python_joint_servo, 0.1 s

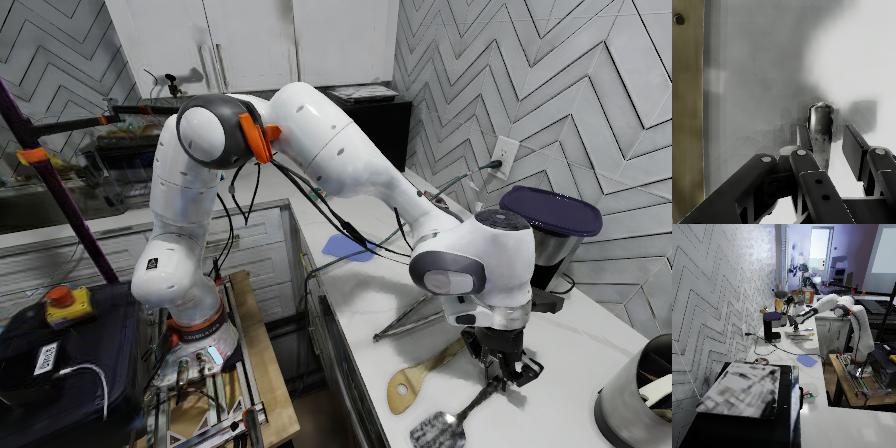R joints -14 23 -29 -110 8 145 126, 506 -465 21, 11 -26 -96, 14 -95 27, 29. Camera 115 -564 573, 36 74 -57, 89 -45 -2
arm.servo_j([-0.239, 0.405, -0.507, -1.914, 0.131, 2.524, 2.202])
arm.gripper.move(0.029)

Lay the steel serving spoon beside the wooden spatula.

arm.servo_j([-0.249, 0.432, -0.501, -1.878, 0.138, 2.522, 2.210])
arm.gripper.move(0.028)
